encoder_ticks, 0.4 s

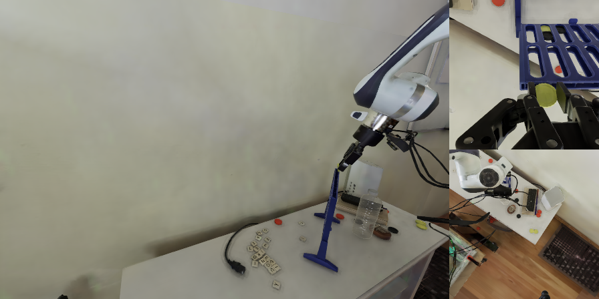R joints -23 10 8 -134 38 153 -83, 552 -113 270, 31 25 -92, -60 80 2, 31. Camera 115 542 539, 89 -34 -30, -36 -93 1
1785,2167,2140,522,2479,3791,1106,31

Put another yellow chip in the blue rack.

1783,2186,2148,532,2500,3811,1081,0
